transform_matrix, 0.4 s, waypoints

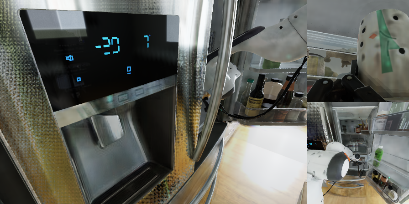R 711 -12 100, 62 30 -72, -43 90 0, 66. Camera 265 552 498, 66 -62 -43, -69 -72 -3
matrix: -0.653 -0.431 0.623 0.711 -0.310 0.902 0.299 -0.012 -0.691 0.002 -0.723 0.100; gripper: 0.066

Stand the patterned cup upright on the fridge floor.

matrix: -0.636 -0.436 0.636 0.719 -0.310 0.900 0.308 -0.013 -0.707 -0.001 -0.707 0.069; gripper: 0.025
